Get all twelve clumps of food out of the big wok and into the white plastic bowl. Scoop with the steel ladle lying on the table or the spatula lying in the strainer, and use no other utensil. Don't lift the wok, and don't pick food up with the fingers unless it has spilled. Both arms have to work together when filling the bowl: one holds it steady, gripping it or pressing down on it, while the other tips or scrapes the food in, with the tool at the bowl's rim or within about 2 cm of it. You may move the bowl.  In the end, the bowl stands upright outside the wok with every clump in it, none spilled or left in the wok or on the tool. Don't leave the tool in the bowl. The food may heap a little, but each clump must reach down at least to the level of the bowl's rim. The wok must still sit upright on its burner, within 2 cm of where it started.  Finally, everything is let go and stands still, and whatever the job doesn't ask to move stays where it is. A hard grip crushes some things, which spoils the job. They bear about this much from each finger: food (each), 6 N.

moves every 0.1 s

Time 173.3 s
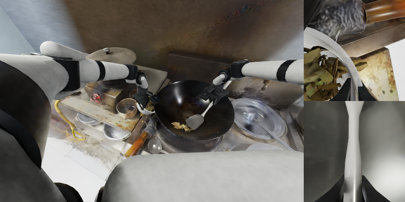C547 R587630362509598483450519584015e596534294 L483630352495595469436473428006e449533300

R492506496502504506490
R491503496502503505490
R489501496502503504490
R488501496502503504490
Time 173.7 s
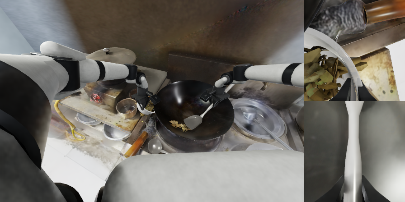C547 R586633359502599485456514589015e599534291 L483630352495595469436473428006e449533300

R486501497502503505490
R486501499502501504490
R486501498502500503490
R488500497501501503490
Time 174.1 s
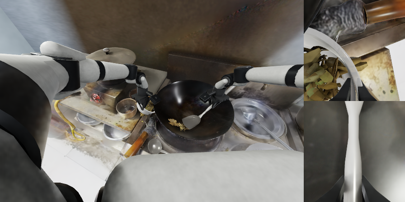C547 R585633358499599487459511590015e600534290 L483630352495595469436473428006e449533300

R487499498501500503490
R487498500501499503490
R488498500500498503490
R489498501500498502490
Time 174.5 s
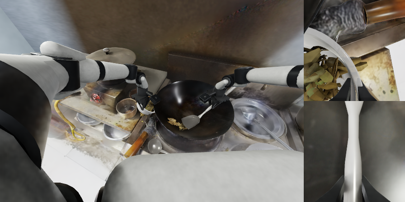C547 R585634358498599488461510592015e601534289 L483630352495595469436473428006e449533300

R489498501
R489498501
R491498501
R492498500
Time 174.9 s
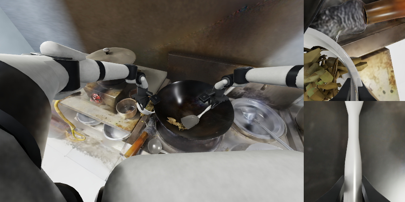C547 R583634358497599488460510591015e601534290 L483630352495595469436473428006e449533300

R494499500
R498499500
hold
hold
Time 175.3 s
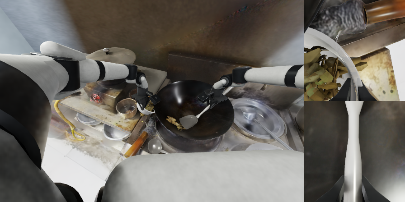C547 R581634358496599488459509591015e600534290 L483630352495595469436473428006e449533300

R502499500
R502499500
R502499500
R502499500
R502499500
R502499500
R502500500
R500500499500501501490
R498499499501502501490
R492500498503503503490
R487499498505503504490
R483499500506502505490
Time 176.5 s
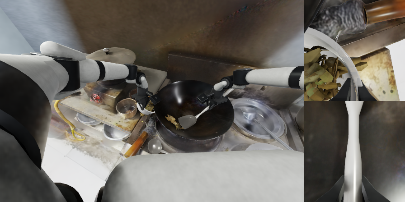C547 R580634356493599492462505592015e602533288 L483630352495595469436473428006e449533300

R481499501505501506490
R482499500504500505490
R487500499503500504490
R490501500502500504490
